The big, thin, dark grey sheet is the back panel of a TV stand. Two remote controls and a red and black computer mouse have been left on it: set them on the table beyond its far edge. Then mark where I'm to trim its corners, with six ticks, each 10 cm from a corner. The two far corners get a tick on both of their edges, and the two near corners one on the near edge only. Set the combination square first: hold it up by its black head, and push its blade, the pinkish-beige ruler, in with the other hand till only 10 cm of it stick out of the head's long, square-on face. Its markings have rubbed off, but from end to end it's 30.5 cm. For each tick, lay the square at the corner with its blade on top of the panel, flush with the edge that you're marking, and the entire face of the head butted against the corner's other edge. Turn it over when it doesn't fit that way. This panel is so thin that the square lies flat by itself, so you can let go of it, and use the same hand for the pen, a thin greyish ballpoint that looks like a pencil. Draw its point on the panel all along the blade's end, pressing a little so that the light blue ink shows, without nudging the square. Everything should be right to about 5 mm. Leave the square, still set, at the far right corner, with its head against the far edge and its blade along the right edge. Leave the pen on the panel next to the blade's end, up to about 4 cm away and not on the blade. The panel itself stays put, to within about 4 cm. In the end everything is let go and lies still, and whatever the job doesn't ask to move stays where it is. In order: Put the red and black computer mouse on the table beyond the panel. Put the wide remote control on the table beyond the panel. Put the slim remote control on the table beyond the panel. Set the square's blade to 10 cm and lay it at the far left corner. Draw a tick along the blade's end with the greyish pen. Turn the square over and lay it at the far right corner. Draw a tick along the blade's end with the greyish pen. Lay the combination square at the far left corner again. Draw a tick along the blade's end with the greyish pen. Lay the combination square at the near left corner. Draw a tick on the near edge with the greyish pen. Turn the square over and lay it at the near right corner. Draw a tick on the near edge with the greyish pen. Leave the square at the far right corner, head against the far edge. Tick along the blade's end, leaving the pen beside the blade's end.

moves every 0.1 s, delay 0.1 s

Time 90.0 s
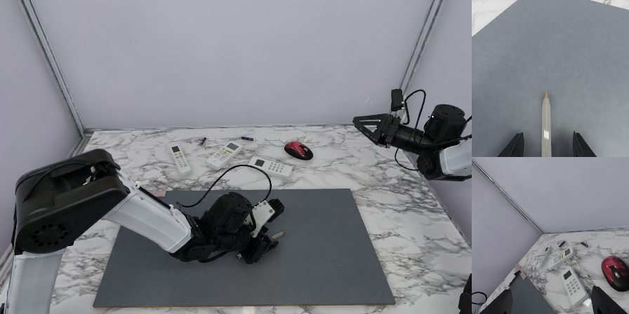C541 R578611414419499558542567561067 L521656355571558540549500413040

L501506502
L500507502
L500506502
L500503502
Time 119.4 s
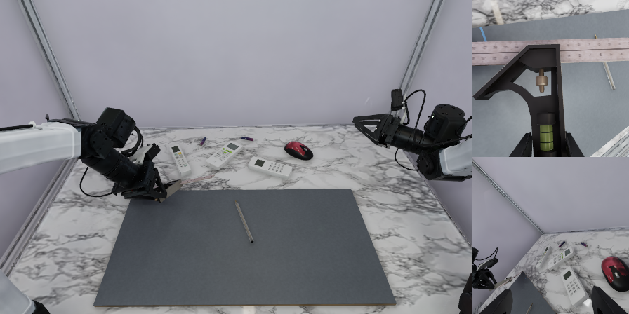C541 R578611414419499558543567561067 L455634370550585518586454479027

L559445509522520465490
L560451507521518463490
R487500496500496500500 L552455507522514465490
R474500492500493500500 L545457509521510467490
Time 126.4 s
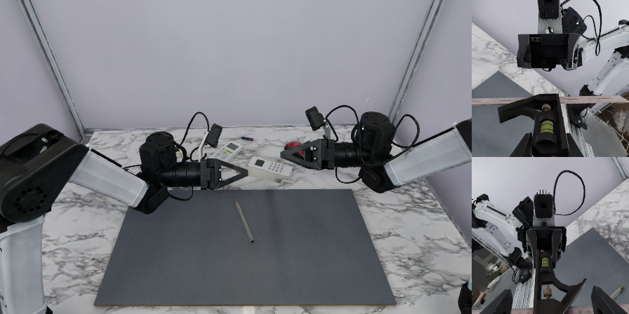C541 R530609380400498502501566575067 L505616370600501504504434425026

R532488485488508507500 L494477510493490495490
R527485486486511509500 L492472512487486493490
R522481488485514511500 L492471515482482491490
R519478492485517512500 L492472518480479490490
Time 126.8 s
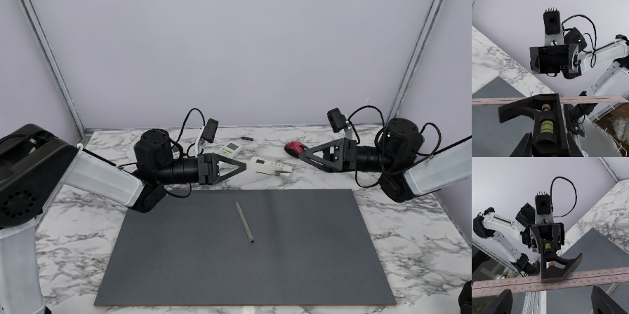C541 R537608377401494510502574567067 L504611371599498510506431428026

R513477496484520512500 L493473520479478489490
R506476498483521513500 L492473522478477489490
R498477500482521513500 L495475526478477488490
R493481500480521512500 L497478530477476488490
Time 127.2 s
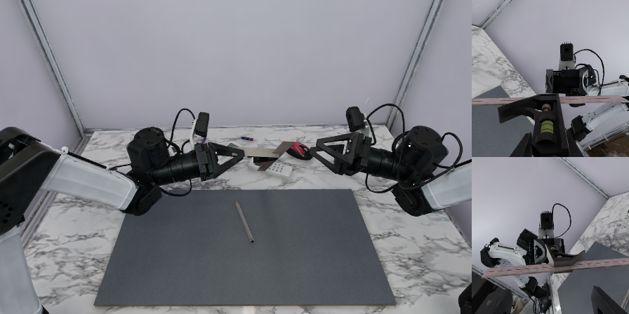C541 R541598374406484530503583556067 L503603374595494530512418444026

R489492505477522511500 L500483534477475489490
R488502508476523510500 L503486537476475489490
R486511512475524509500 L504481539477475488490
R485518514474525509500 L504472540480474486490
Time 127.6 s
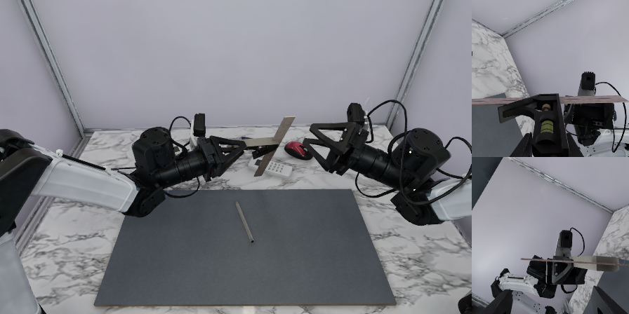C541 R535591373413478545500590544067 L504604378588498547517408464026

R486518514475525509500 L503465540482474484490
R486514514477526510500 L503464539483474483490
R486511516479526510500 L502468535485478484490
R484509517479526510500 L501473531488481486490
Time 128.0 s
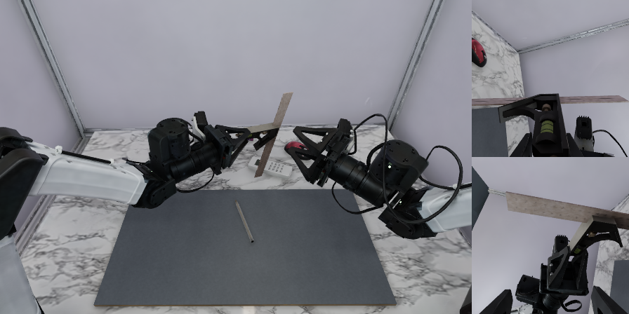C541 R527594373427483566497598522067 L506599387575503566516402487026

R486511518481524508500 L500480523492486488490
R487512517483521507500 L500485518495490491490
R492513521488516503500 L502488514497494492490
R494513524491511501500 L503487512499496493490
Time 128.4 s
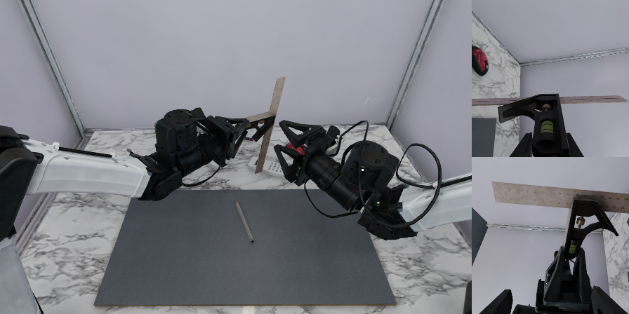C541 R522594376442487581490599509067 L505598390568506573514401495026

R493511524494506498500 L505483511501497492490
R490509522496503498500 L505480510502498491490
R489508520497502497500 L505479509503498492490
R491509519498501497500 L503482506504499493490
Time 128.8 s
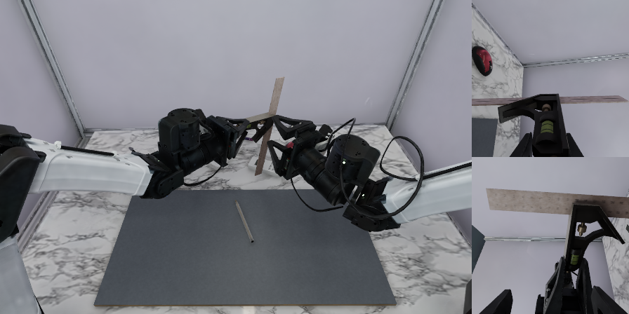C541 R519594382446489584489599506067 L506597391567506574512401498026

R492510515498500497500 L501486503504499495490
R493509513498500497500 L500490501503500496490
R493508511498499497500 L500491501504500496490
R492507511498499497500 L500490500504500496490
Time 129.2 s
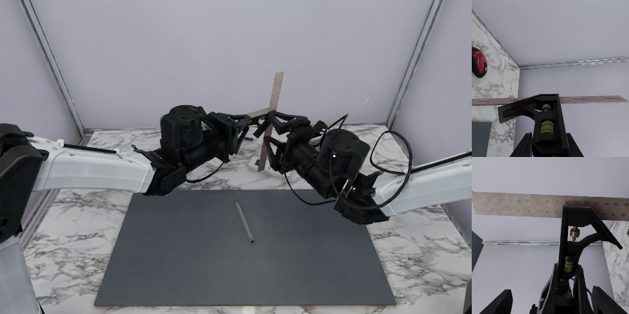C541 R517594385448490585490599506067 L506597392566506575511401498026

R492508510498499497500 L500488500504500496490
R492509510498499497500 L500486499505500496490
R491510510498498497500 L500486499505500496490
R493510508498498497500 L500486499505500496490
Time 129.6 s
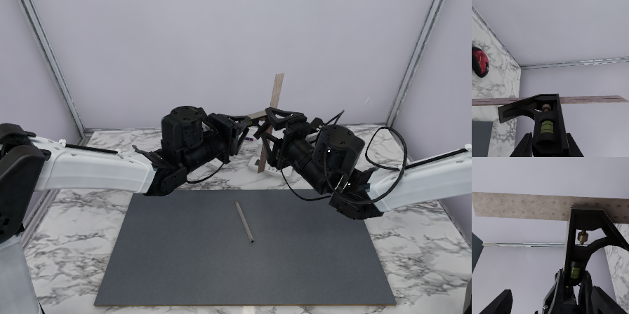C541 R516594387449490585490599506067 L507598393566506575511401499026

R495509506498498497500 L500486499505500496490
R495509503498498497500 L500486499505500496490
R495509502499497497500 L500486499505500496490
R495508502499497497500 L500486499505500496490
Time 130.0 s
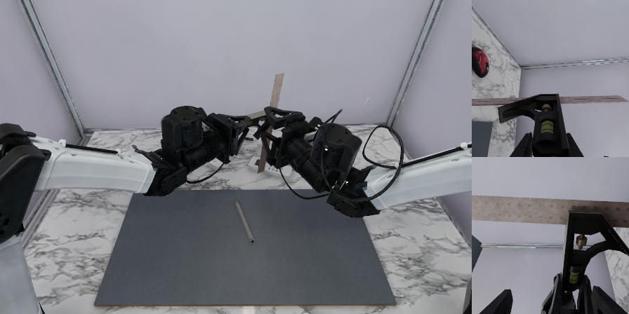C541 R516594388449490585490599505067 L507598393566506575511401499026

R495508502499497497500 L500486499505500496490
R495507502499498497500 L500486500504500496490
R496505501 L499486500504500496490
R498503500 L499486500505500496490
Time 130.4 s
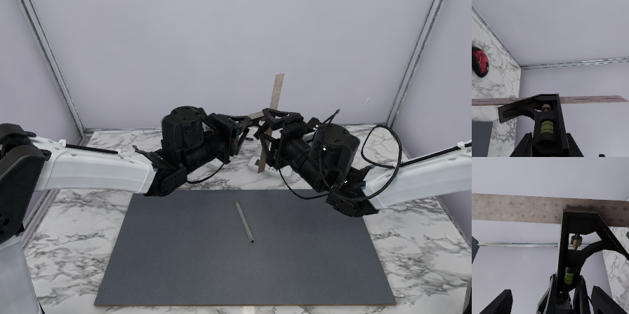C541 R515596389447492584492600504067 L507598392566506575511401499026

L499486500504500496490
L499486500504500496490
L499486500504500496490
L499486500504500496490
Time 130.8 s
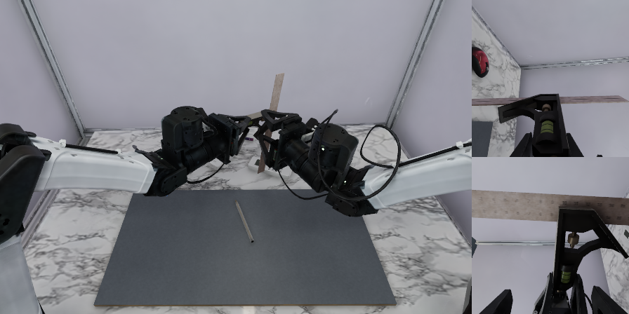C541 R515596389446493584492600504067 L507598392566506575511401499026

R500502503500501501500 L499486500504500496490
R498504506499501502500 L500486500504500496490
R496508511498501503500 L500486500504501496490
R495508513497501505500 L500486500504500496490
R496504511497500506500 L500486500504500496490
R496499510498500506500 L500486499504501496490
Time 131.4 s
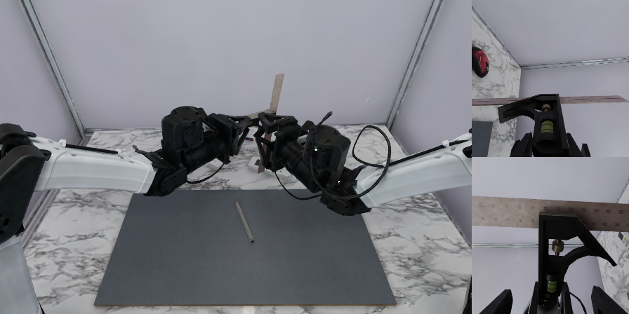C541 R513600392447495585493600501067 L507598392566506575511401499026

R495495508499499506500 L500486500504501496490
R495494509500500505500 L500486499504501496490
R495497508499500504500 L501486498504501496490
R496498506499500504500 L500486499504500496490
